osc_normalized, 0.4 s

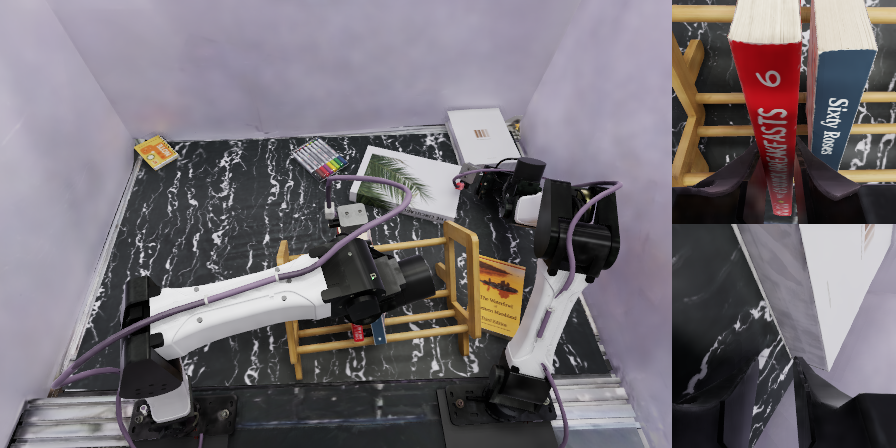R 540 -446 33, 87 3 -49, 48 -25 84, 24. L 175 -24 206, 69 5 -72, 11 -99 4, 17. Camera -119 4 830, 56 -1 -83, -4 -100 -2

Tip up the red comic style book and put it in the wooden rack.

[0.000, 0.000, 0.000, 0.000, 0.000, 0.000, 0.49, -0.002, 0.000, -0.070, -0.005, 0.000, 0.000, 0.94]
